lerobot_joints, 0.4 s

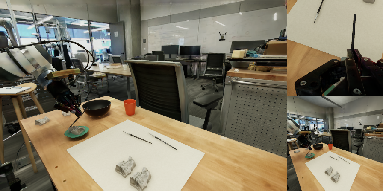R joints 32 15 1 -132 -52 123 -39, 468 127 124, 24 -64 -73, -94 -35 1, 4. Camera 240 -468 387, 70 64 -31, 67 -74 -2
{"j1.pos": 31.6, "j2.pos": 15.0, "j3.pos": 0.6, "j4.pos": -132.0, "j5.pos": -52.4, "j6.pos": 122.7, "j7.pos": -39.0, "grip.pos": 5}

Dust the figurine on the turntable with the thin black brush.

{"j1.pos": 30.8, "j2.pos": 15.0, "j3.pos": -0.4, "j4.pos": -132.1, "j5.pos": -53.6, "j6.pos": 122.7, "j7.pos": -38.5, "grip.pos": 0}
